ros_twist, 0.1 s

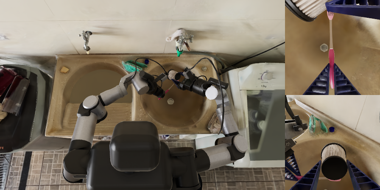R 497 -265 106, 59 65 -47, 74 -67 0, 59. L 408 -196 32, 6 -61 -79, -73 -56 38, 11. Camera 57 -43 1128, 30 -1 -95, -1 -100 1

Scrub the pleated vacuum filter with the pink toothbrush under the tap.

right_twist: {linear: {x: 0.000, y: 0.000, z: 0.000}, angular: {x: 0.00, y: 0.00, z: 0.00}}
right_gripper: {position: 0.040}
left_twist: {linear: {x: -0.004, y: -0.003, z: -0.001}, angular: {x: 0.00, y: 0.00, z: 0.00}}
left_gripper: {position: 0.000}
